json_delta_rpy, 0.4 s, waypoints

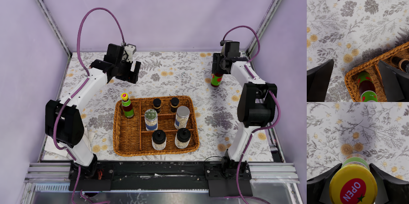R 498 -326 123, 67 -4 -74, -5 -100 1, 52. L 413 142 194, 61 -29 -74, -39 -92 3, 85. Camera -183 2 953, 51 2 -86, 0 -100 -2

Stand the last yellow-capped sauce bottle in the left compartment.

{"right": {"position": {"x": 1.9, "y": 12.0, "z": 60.0}, "rotation": {"roll": -0.1, "pitch": -5.3, "yaw": -0.2}, "grip": 0.12}, "left": {"position": {"x": 18.0, "y": 4.1, "z": 30.0}, "rotation": {"roll": -1.1, "pitch": -5.7, "yaw": 2.9}, "grip": 1.00}}
